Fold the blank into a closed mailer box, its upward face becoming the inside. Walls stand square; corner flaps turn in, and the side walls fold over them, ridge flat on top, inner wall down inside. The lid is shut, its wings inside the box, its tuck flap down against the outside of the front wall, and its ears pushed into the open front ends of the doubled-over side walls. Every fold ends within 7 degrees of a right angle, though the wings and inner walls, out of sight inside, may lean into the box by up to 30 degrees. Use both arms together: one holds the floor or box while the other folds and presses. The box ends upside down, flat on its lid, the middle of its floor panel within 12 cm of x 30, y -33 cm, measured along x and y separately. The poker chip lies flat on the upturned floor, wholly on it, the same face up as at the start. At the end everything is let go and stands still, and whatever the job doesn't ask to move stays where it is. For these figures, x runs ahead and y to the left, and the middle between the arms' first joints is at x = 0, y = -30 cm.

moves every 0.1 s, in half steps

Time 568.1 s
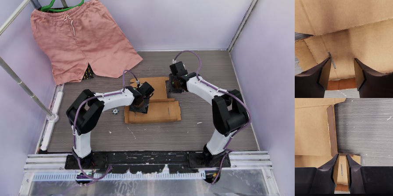C561 R538718390487584553599514502014 L492733365504594534598503481049

R521538482491494487500 L509540502
R519534484492494489500 L509540502
R516526489494496491500 L509540502
R511518496497498494500 L509540502
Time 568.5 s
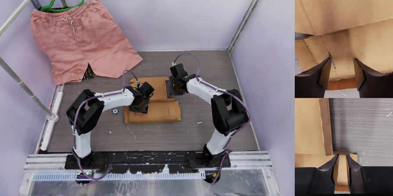C561 R540722387489586550599510505014 L492733365504594534598503481049

R506508499 L509540502
L509540502
L509540502
L509540502
L509540502
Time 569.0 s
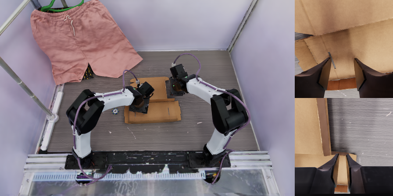C561 R540722387489586550599509505014 L492733365504594534598503481049

L509540502
R500508510500498500486 L509540502
R500518520500496500486 L509540502
R500534518500496500493 L509540502
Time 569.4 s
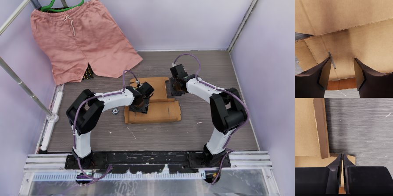C561 R541725388491586549600508505000 L492733365504594534598503481049

R497540515 L509540502
R488530500503496504500 L509540502
R487526484503496504500 L509540502
R480516469503496504500 L509540502
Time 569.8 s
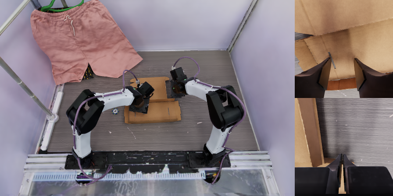C561 R542731388491587549600507505000 L492733365504594534598503481049

R474506460503496504500 L509540502
R463490458505498505500 L509540502
R451478461507498507500 L509540502
R452480465504498507500 L509540502
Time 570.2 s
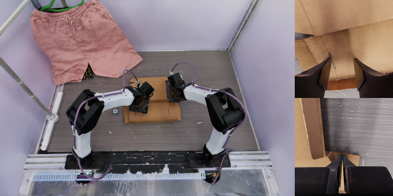C561 R539733381491587548599506508000 L492733365504594534598503481049

R463480479503502506500 L509540502
R486476493505504505500 L509540502
R502472498505504505500 L509540502
R512464489503502506500 L509540502
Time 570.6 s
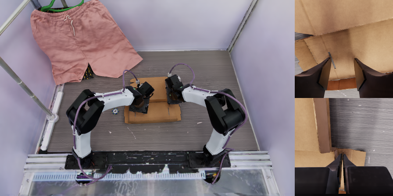C561 R537733380490587549599507508000 L492733365504594535598503481049

R517458482 L509540502
R518450456 L509540502
R515448430 L509540502
R508458427 L509540502
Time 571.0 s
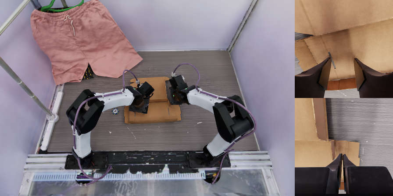C561 R540726375489585552599509507000 L492733365504594535598503481049

R504464418 L509540502
R500474408 L509540502
R505478393494500499500 L509540502
R507480419 L509540502
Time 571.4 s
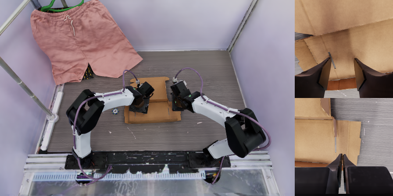C561 R540722364487585552599509509000 L492733365504594535598503481049

R505486422496504499500 L509540502
R506498417495506497500 L509540502
R504506418493504497500 L509540502
R506510425493504497500 L509540502
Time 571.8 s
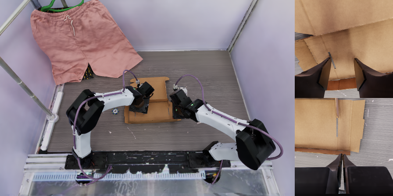C561 R540721353487585551599509510000 L492733365504594535598503481049

R507514442496506499500 L509540502
R507536452496506499500 L509540502
R505550462496506499500 L509540502
R501544485 L509540502
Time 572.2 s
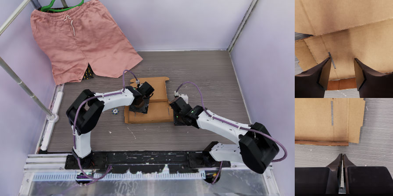C561 R542727346490587549599507508000 L492733365504594535598503481049

R493532504 L509540502
R487516519505502505500 L509540502
R487508525505502505500 L509540502
R487502537 L509540502
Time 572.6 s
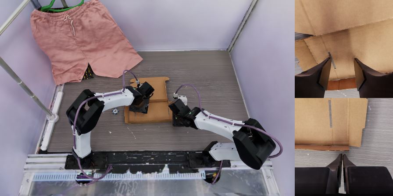C561 R542732347490586549599508507000 L492733365504594535598503481049

R490498543 L509540502
R489492539 L509540502
R475480540505496505500 L509540502
R465474538506494509500 L509540502
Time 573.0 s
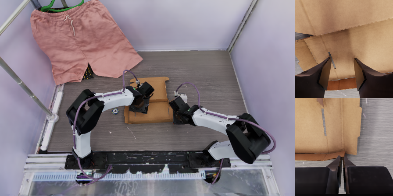C561 R543734351493587549600505505000 L492733365504594535598503481049

R462476536506494509500 L509540502
R467480531504496507500 L509540502
R470480524504496507500 L509540502
R470480524504496507500 L509540502
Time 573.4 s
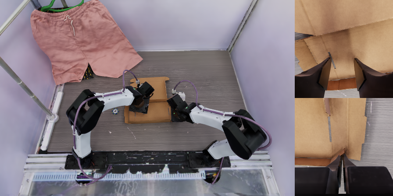C561 R541734354492587549600506506000 L492733365504594535598503481049

R468480523504496507500 L509540502
R466480523504496507500 L509540502
R469480520504496507500 L509540502
R472478516504496507500 L509540502
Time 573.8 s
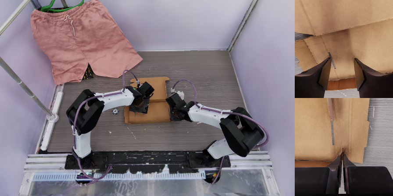C561 R539734356492587549600506506000 L492733365504594535598503481049

R476478513504498507500 L509540502
R476480511504496507500 L509540502
R476480511502496508500 L509540502
R478480511502498508500 L509540502
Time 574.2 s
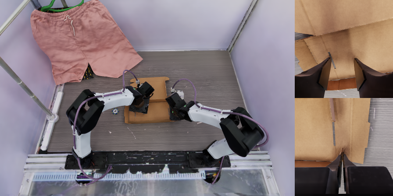C561 R538733357491586550600507506000 L492733365504594535598503481049

R479482508501498506500 L509540502
R488492502 L509540502
R497500496 L509540502
R500504492 L509540502
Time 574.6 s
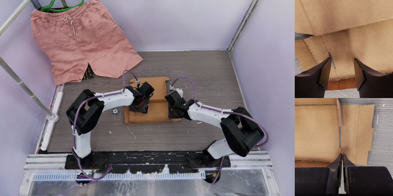C561 R536731358489585551599509507000 L492733365504594535598503481049

R501504494 L509540502
R503502493 L509540502
R501502496 L509540502
L509540502
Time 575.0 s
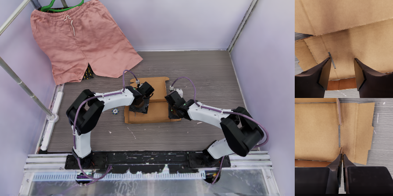C561 R537731358489586550599509507000 L492733365504594535598503481049

L509540502
L509540502
L509540502
L509540502
R510492498500500502530 L509540502
R519486494500500502530 L509540502
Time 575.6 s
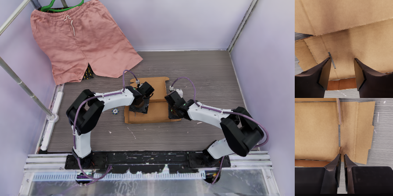C561 R537731357489586550599509507017 L492733365504594535598503481049

R529480504501500516525 L509540502
R538476515502500530500 L509540502
R553478530502500551500 L509540502
R554484534501496567500 L509540502
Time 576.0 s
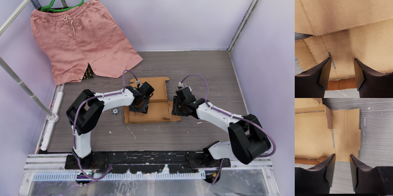C561 R544727361479584550597524500030 L492733365504594535598503481049

R538492539504490575500 L509540502
R520496539507484576500 L509540502
R496504529510478563500 L509540502
R486510521510478551500 L509540502
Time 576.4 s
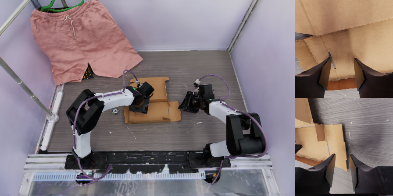C561 R551729368456575550585553495030 L492733365504594535598503481049

R479512508513480534500 L509540502
R480512504514484522500 L509540502
R485508499514488511500 L509540502
R493504497512492508500 L509540502
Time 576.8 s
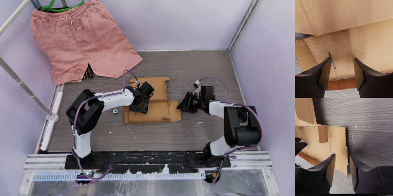C561 R548731369446569549579562500030 L492733365504594535598503481049

R497502496511494504500 L509540502
R497502494509494504500 L509540502
R498504492507494503500 L509540502
R498504490505494503500 L509540502
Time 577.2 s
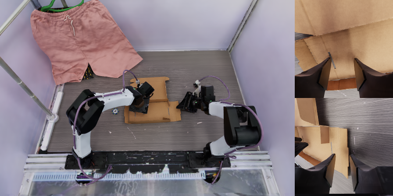C561 R548731369445567550578562502030 L492733365504594535598503481049

R500504492504496501500 L509540502
L509540502
L509540502
R503496504 L509540502
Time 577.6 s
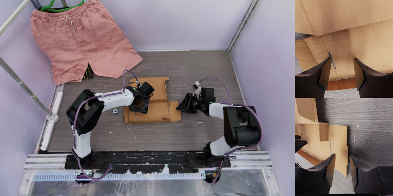C561 R548731368444566550578563504030 L492733365504594535598503481049

R501496504 L509540502
R500498502 L509540502
L509540502
R494498501 L509540502
R488498500 L509540502
R484498499 L509540502
R480498500 L509540502
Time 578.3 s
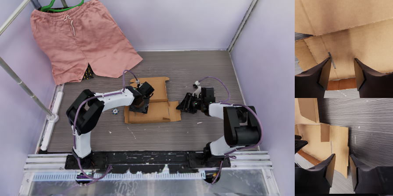C561 R547731368443565550577563506030 L492733365504594535598503481049

R477498498 L509540502
R484500499 L509540502
R490500500 L509540502
R496502501498506498500 L509540502
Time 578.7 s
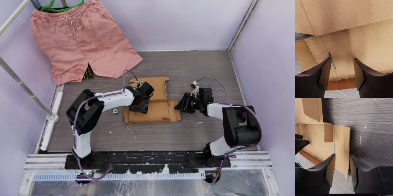C561 R545731368443565550577563506030 L492733365504594535598503481049

L509540502
L509540502
L509540502
L509540502
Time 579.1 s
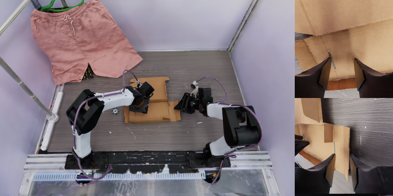C561 R544731368444565550577563505030 L492733365504594535598503481049

L509540502
L509540502
L509540502
L509540502
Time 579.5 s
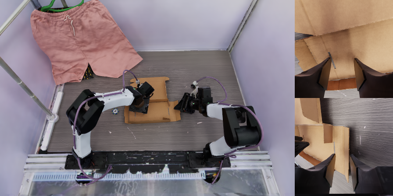C561 R544731368445566551578563504030 L492733365504594535598503481049

R502502500500500500471 L509540502
R502506502500498500471 L509540502
R502506502500498500482 L509540502
R500504500 L509540502
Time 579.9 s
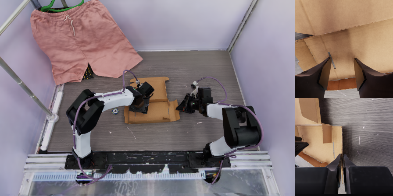C561 R545731368445566551578562504002 L492733365504594535598503481049

R500504500 L509540502
R500504500 L509540502
R500504500 L509540502
R500504500 L509540502
R500504500 L509540502
L509540502
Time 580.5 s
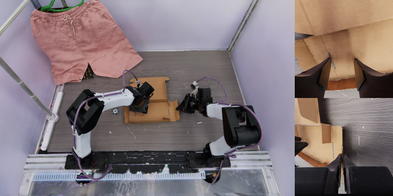C561 R545732368445566551578562504002 L492733365504594535598503481049

L509540502
L509540502
L509540502
L509540502
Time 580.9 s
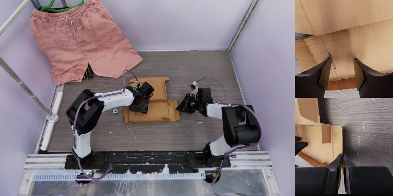C561 R545732368445566551578562504002 L492733365504594535598503481049

L509540502
R496492499501500494500 L509540502
R496486499501500485500 L509540502
R494478499501502475500 L509540502
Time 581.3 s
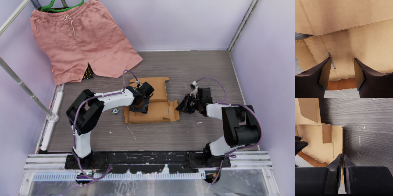C561 R544731368445567551579561505002 L492733365504594535598503481049

R492470500502502467500 L509540502
R490468500501502465500 L509540502
R492472500501504463500 L509540502
R494476499501506461500 L509540502
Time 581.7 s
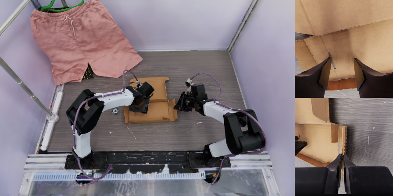C561 R541727368454573551587550507002 L492733365504594535598503481049

R492476500501506461500 L509540502
R490476500502508461500 L509540502
R492478500502508461500 L509540502
R500484500502508469500 L509540502
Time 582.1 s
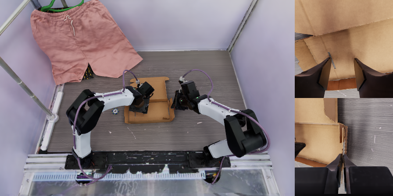C561 R537724368465579551593536508002 L492733365504594535598503481049

R504488499502508471500 L509540502
R504494501501508473500 L509540502
R498494500500506471500 L509540502
R500494500501506475500 L509540502
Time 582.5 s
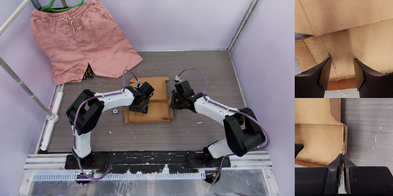C561 R535724368473581552596527508002 L492733365504594535598503481049

R500492500502506477500 L509540502
R502492500502506477500 L508540500
R502492498500506480500 L509540502
R504492499501506484500 L509540502
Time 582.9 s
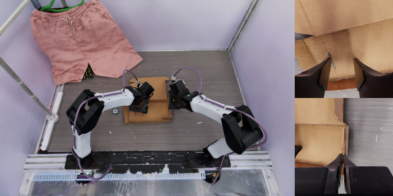C561 R534723368479583552598520509002 L492733365504594535598503481049

R510492500502506487500 L509540502
R510492500500506492500 L509540502
R508492498500506492500 L508540500
R508494498500506492500 L508540500
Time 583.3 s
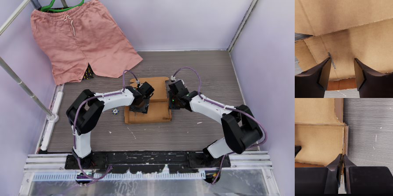C561 R534723368480583552598518508002 L492733365504594535598503481049

R508494498501506494500 L508540500
R506496499501504496500 L509540502
R504498499 L509540502
R502498500 L509540502
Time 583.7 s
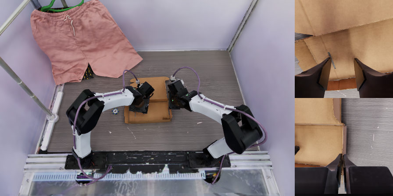C561 R535723368483583553599515508002 L493733365504594535598503481049

L509540502
L508540500
L509540502
R502492500498502502514 L509540502
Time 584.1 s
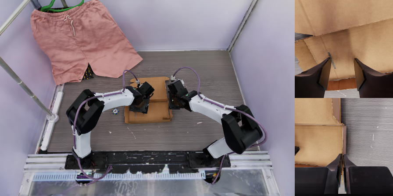C561 R535723368484583553599515507002 L493733365504594535598503481049

R502486500498500502509 L508540500
R504470499500500502507 L508540500
R503454506503500506500 L509540502
R512456510505500513500 L509540502
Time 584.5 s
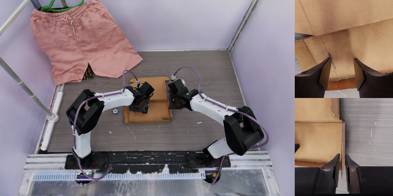C561 R536720367484584551599515506010 L493733365504594535598503481049

R521468512503500518500 L509540502
R522494510503498514500 L509540502
R517516505502496510500 L509540502
R508530498501492504500 L508540500
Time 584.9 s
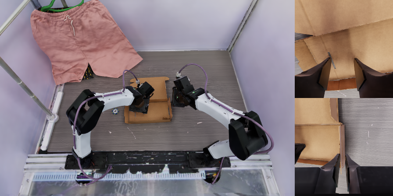C561 R538717367480583552598521504010 L493733365504594535598503481049

R504532501501494504500 L509540502
R502524510505496503500 L508540500
R503524514507496503500 L509540502
R504532511505496503500 L508540500
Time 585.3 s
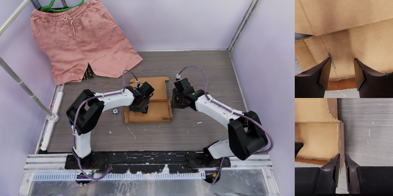C561 R538719367479583551597522505010 L493733365504594535598503481049

R504532509504496501500 L509540502
R504528511 L509540502
R504524509 L508540500
R504518509 L509540502
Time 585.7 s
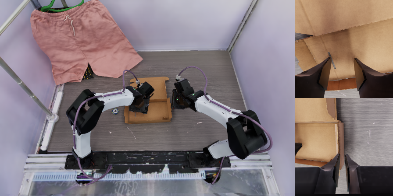C561 R538720367478583551597522505010 L493733365504594535598503481049

R504518509 L508540500
R506518509 L508540500
R504516507 L509540502
R502508508 L508540500
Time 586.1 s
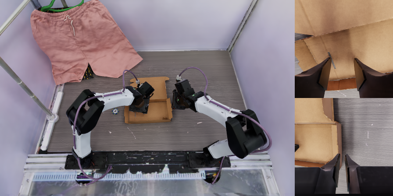C561 R539722367479583552597522506010 L493733365504594535598503481049

R497502505 L509540502
R496498503 L509540502
R498496502 L508540500
L508540500
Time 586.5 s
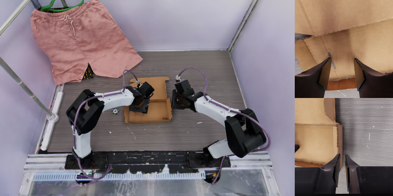C561 R538723368477582552597522507010 L493733365504594535598503481049

L509540502
L509540502
R512494500500502500516 L509524502
R520490500500502500516 L509510502500494498500
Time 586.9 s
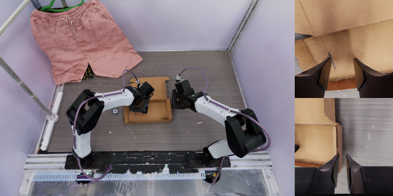C561 R539723368478582552597522506019 L493733365504594535598503481049

R520470496502502498512 L507492503499492496500
R515454491503500495500 L507476503498490492500
R503450483504490491500 L505472503498484478500
R495450485506482489500 L503466504497480464500
